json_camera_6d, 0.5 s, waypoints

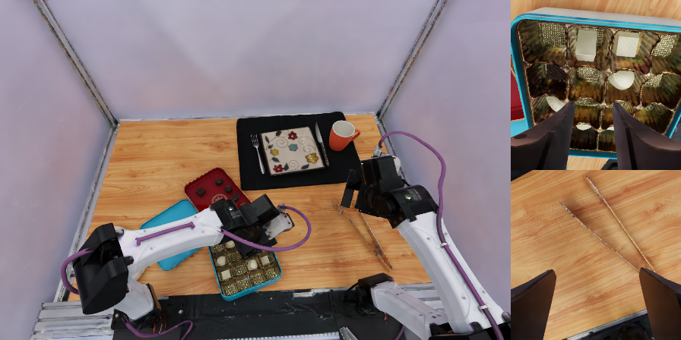R 304 95 767, 20 -3 98, 95 24 -19, 84. L -16 222 790, 28 41 87, 42 76 -49, 38. Camera 874, 1 -55 -83
{"right": {"position": [0.304, 0.095, 0.767], "rotation": [0.235, -0.969, -0.074, 0.951, 0.245, -0.188], "gripper": 0.084}, "left": {"position": [-0.016, 0.222, 0.790], "rotation": [0.863, -0.503, -0.045, 0.419, 0.762, -0.494], "gripper": 0.038}}

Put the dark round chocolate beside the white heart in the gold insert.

{"right": {"position": [0.304, 0.095, 0.767], "rotation": [0.235, -0.969, -0.075, 0.951, 0.245, -0.188], "gripper": 0.084}, "left": {"position": [-0.102, 0.067, 0.884], "rotation": [0.574, -0.797, 0.185, 0.802, 0.503, -0.323], "gripper": 0.037}}
